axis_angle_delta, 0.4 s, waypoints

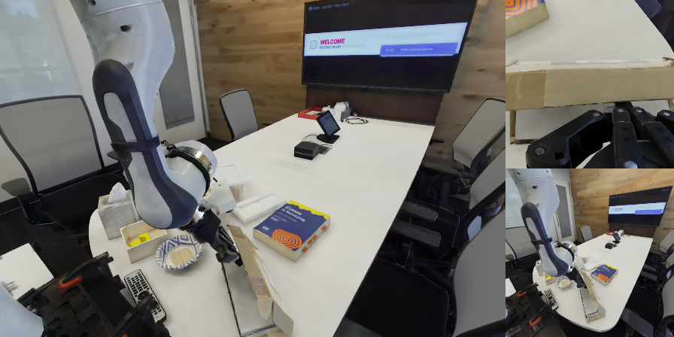R 420 -170 155, 36 -44 -82, -62 -77 14, 0. Camera 93 -482 626, 70 56 -44, 61 -79 -3

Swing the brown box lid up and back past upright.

position: 7.1 -4.6 1.4; rotation: -0.52 -0.61 -0.59 1.6; gripper: 0.0
